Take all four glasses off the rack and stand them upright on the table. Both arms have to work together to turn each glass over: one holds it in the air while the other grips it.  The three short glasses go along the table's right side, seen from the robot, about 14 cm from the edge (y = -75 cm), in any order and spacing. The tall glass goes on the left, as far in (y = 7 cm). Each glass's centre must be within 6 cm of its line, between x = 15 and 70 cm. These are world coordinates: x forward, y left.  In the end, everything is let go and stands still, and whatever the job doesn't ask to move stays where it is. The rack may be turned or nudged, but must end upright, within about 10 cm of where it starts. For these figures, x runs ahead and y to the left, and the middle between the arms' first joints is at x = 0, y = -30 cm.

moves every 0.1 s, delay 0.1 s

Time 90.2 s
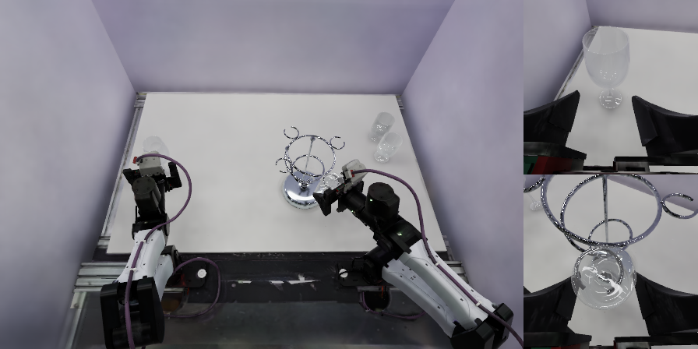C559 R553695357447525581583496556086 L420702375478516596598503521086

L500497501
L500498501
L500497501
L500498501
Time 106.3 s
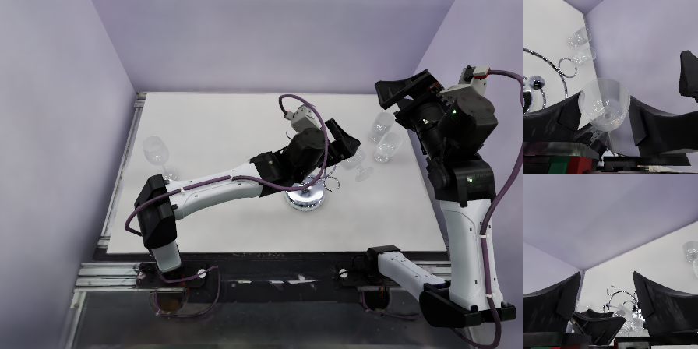C559 R577617376494503600581559503087 L560659364566523572553418477069

R500497502502499496500 L579522476523521515490
R501497502502500497500 L577525478526522514490
R501498503502500497500 L575527479527523513490
R501498503 L573531480530525513490
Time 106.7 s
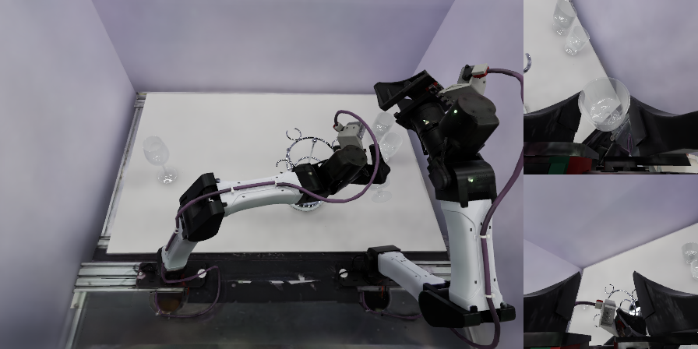C559 R577617375492503600582556505087 L583674359575526560560436452069

R501498503 L572533480533527512490
R501498503 L568536480537529511490
R501498503 L565538479540531510490
R500498502 L556534479539530507490
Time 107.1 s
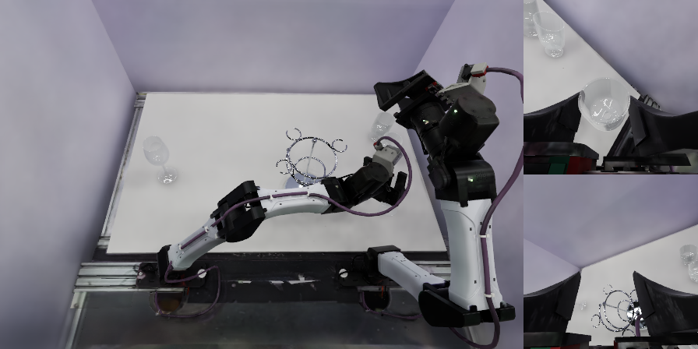C559 R577617376492503600584555505087 L603694357584526548554463425069

L548528480537528503490
L534516483530522499490
R500502501 L525506488524517496490
R500503501 L517494491516511494490
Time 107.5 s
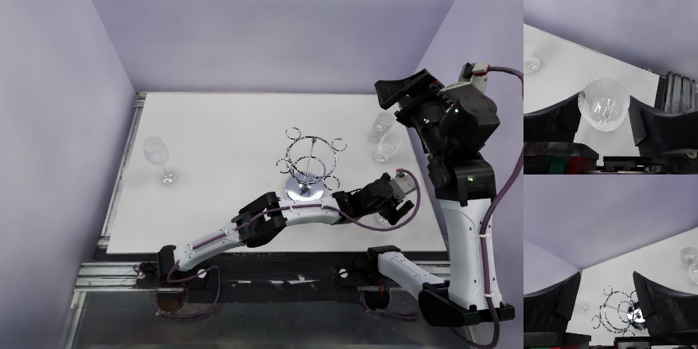C559 R577616376492501600584555506087 L615712354591525532535491407068

R500503501 L512492493511507494490
R500503500 L509497494507505495490
R500503501 L508501494505504496490
R500503501 L506503494504503497490
